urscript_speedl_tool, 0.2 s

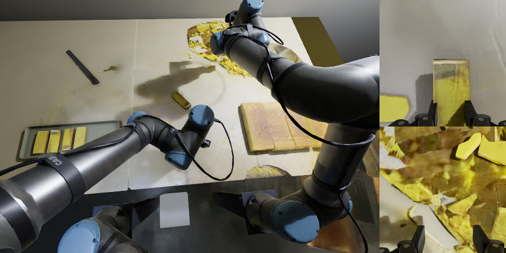R 240 648 709, 0 95 30, 99 -4 14, 59. L 48 718 186, 0 100 0, 95 0 -30, 34. Camera 765, 4 93 36, 100 -4 0

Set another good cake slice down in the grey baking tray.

speedl(in_tool([-0.206, -0.197, -0.071, 0.03, -0.16, -0.46]), a=5) # right
rq_move(82) # right
speedl(in_tool([-0.058, -0.267, 0.001, 0.00, 0.00, -0.23]), a=5) # left
rq_move(255) # left
